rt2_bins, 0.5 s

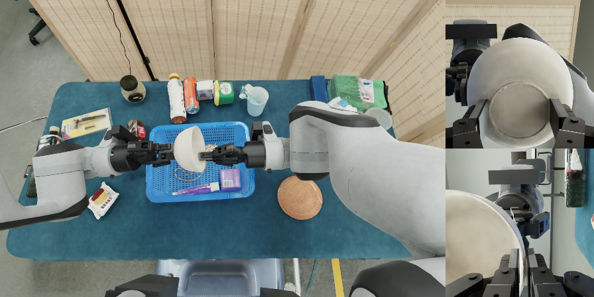R 442 62 240, -15 99 0, 0 0 -100, 6. L 433 144 280, 14 -97 20, -3 20 98, 48. Camera 228 -14 834, 38 5 -92, 10 -99 -1

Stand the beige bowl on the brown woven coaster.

0 128 128 128 128 128 129 254 129 128 128 128 126 129 31
